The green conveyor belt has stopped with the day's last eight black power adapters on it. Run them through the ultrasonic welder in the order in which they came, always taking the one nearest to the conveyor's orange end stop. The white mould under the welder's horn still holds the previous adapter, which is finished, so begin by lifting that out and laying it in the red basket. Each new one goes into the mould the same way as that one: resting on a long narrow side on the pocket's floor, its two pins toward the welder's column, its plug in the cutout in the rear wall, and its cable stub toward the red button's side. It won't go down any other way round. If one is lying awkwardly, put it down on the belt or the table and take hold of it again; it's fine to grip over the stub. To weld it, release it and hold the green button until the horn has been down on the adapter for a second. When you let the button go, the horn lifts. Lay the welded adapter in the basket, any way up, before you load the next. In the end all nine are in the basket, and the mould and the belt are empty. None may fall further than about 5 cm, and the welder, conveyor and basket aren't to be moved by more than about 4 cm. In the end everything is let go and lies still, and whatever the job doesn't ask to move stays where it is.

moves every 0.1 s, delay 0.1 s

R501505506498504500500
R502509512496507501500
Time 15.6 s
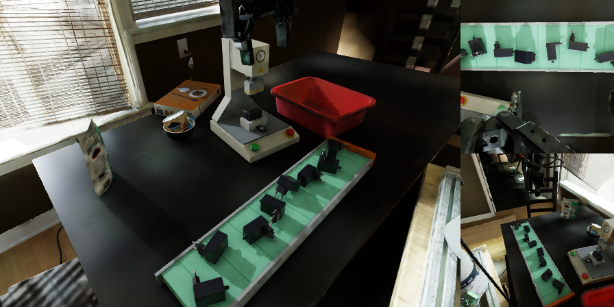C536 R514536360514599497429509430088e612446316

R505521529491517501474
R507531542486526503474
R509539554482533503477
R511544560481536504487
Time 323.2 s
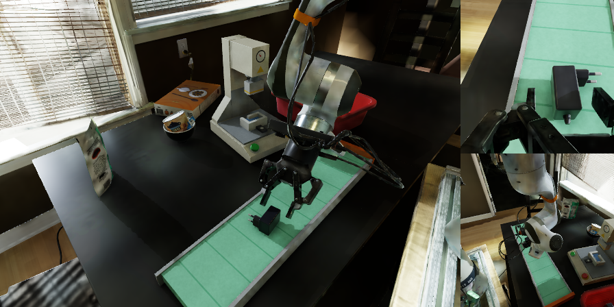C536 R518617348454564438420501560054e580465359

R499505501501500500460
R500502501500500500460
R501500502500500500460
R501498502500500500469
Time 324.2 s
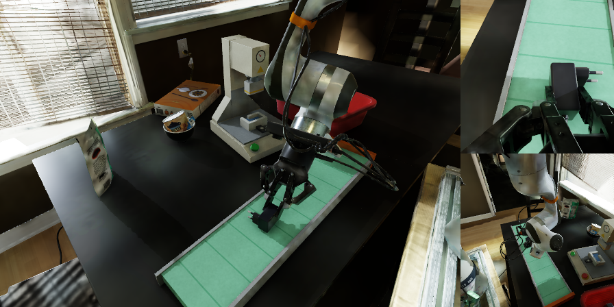C536 R517616351453565440420499561028e581465359

R516466558497505502490
R520468575496507502490
R524472585495508502490
R526476588494508502490
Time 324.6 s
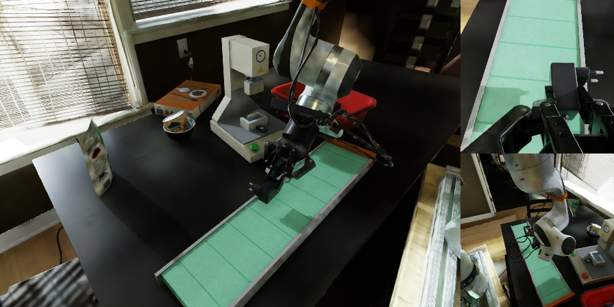C536 R521609371447563444425495565028e586463361

R527480587494508501490
R527485585494507501490
R528490583494507500490
R528493583494506499490
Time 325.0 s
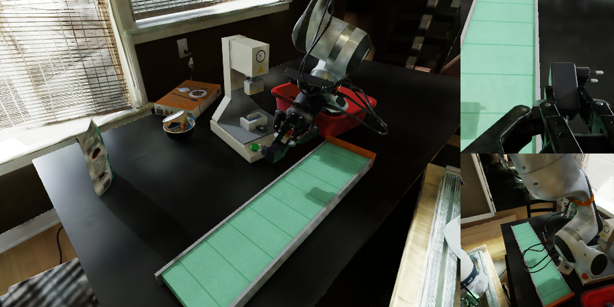C536 R529603400439561449432493573028e592466368

R528495584494507498490
R526496586494507497490
R518497587494507496490
R510499588495508496490
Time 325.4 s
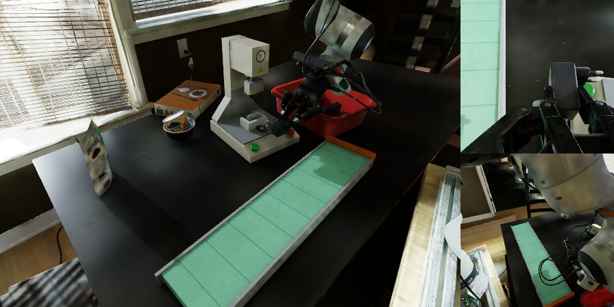C536 R536601427434561455439493579028e595472376

R494502584495508495490
R482504579495507494490
R473507564494506494490
R469509552494505494490
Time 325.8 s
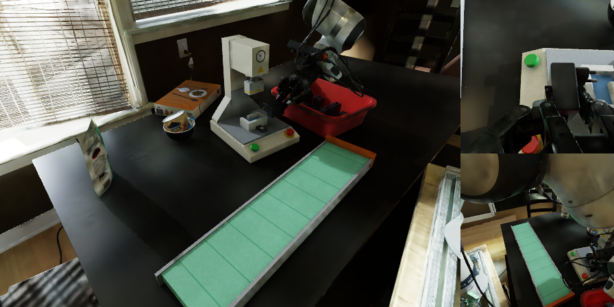C536 R532600452432563462447494585028e594482384

R472512535495503495490
R477513524495501496490
R486512514495500497490
R494511509495500497490
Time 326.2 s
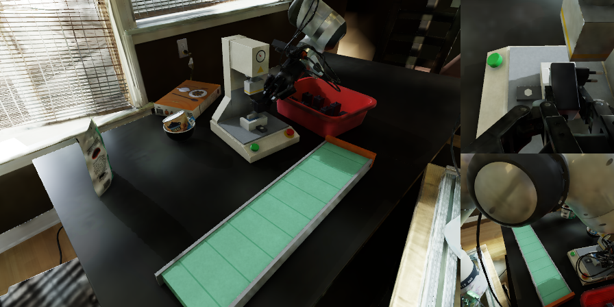C536 R522603461433564463449496586028e590492389

R500508505495500497490
R503505502496499497490
R504501500496499498490
R505500498496499498490
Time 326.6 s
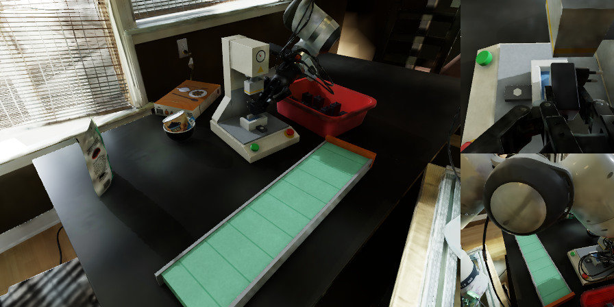C536 R521605463433564464449496586028e589495390

R506499497495499497490
R506499497495500497490
R507499497495500497490
R506499498496500498490
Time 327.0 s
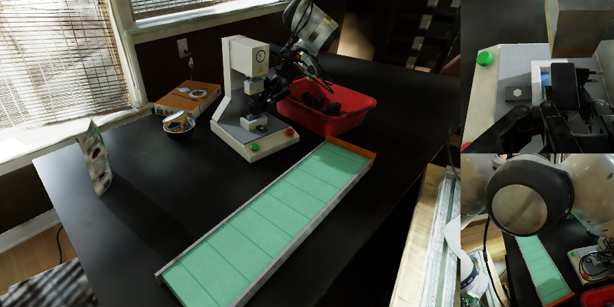C536 R521605462434565462449498586028e589495390

R505499499
R503500500
hold
hold
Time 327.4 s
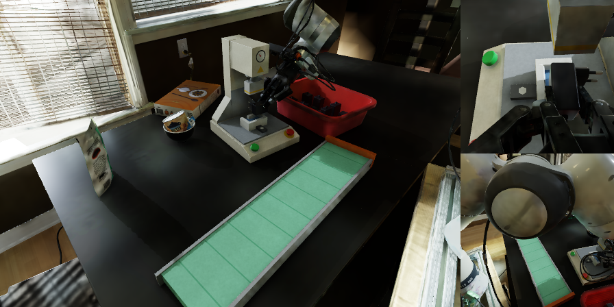C536 R523605462434564460449501586028e590496391

hold
hold
hold
hold
